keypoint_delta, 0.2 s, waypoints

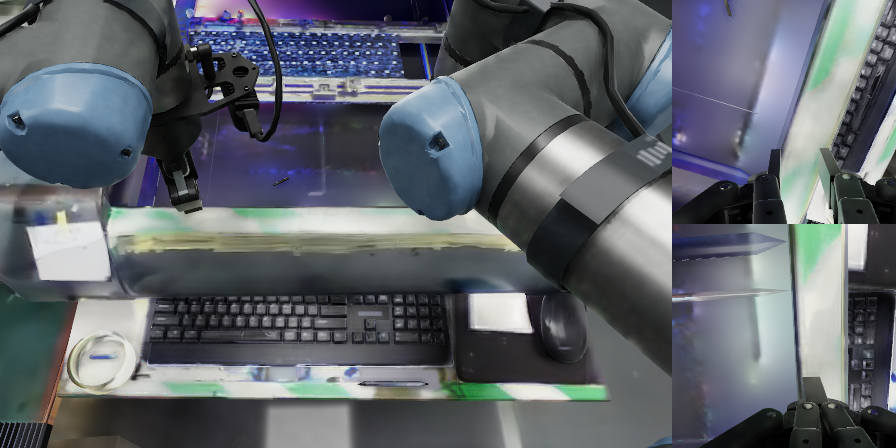R 143 481 360, 0 100 0, 1 0 -100, 0. L -155 482 345, -1 100 4, 35 4 -94, 28. Camera 700, 4 84 54, 100 -5 0

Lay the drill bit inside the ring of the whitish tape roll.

R510500580500500500500500500 L550500562509499495491501497
